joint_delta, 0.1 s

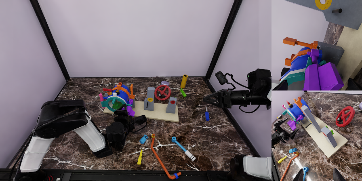R joints -13 66 54 -55 -59 -37, 262 -328 217, 45 76 -47, 67 -63 -39, 42. L joints -69 127 47 79 -61 73, 293 41 89, 99 -15 -3, -7 -28 -96, 90. Camera -173 -25 634, 76 3 -65, 2 -100 -2

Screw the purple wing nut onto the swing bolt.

R500500500500500500501 L503500498514507108501
